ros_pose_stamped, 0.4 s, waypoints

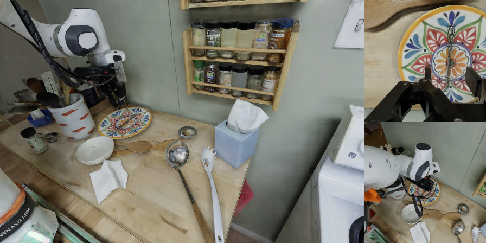R 474 73 158, 2 -1 -100, -3 100 -1, 50. Camera 32 -528 525, 68 43 -59, 48 -87 -8
pose: {position: {x: 0.4740, y: 0.0726, z: 0.1577}, orientation: {x: -0.014, y: 1.000, z: -0.004, w: 0.009}}
gripper: {position: 0.0504}

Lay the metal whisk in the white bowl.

pose: {position: {x: 0.4941, y: 0.0888, z: 0.1486}, orientation: {x: -0.004, y: 1.000, z: 0.001, w: 0.005}}
gripper: {position: 0.0499}
